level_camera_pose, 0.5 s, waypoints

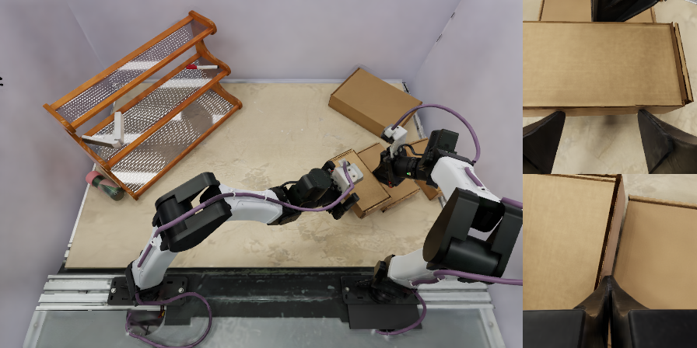R 333 770 428, -57 65 51, 75 16 64, 0. L 238 778 371, 83 36 43, 46 -1 -89, 77. Camera 861, 0 88 48, 100 -1 0
R583693357443565551575516564000 L560695343583536543546499411077

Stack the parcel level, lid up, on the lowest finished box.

R583693356443565550575518563000 L559696343582536544548499412076
